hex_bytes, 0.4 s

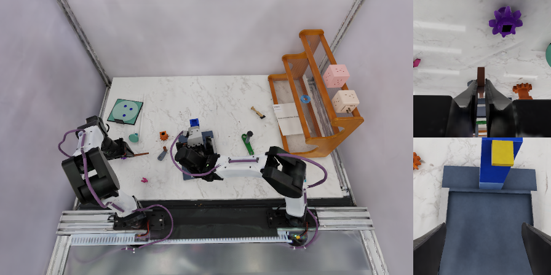R -59 861 445, -16 44 89, 98 -5 20, 85. L -343 886 426, 12 99 7, -21 -5 98, 7. Camera 953, -1 87 50, 100 1 0

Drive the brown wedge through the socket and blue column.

74B70075B81CA3A7C20005308FB7E880C7B484FFFF
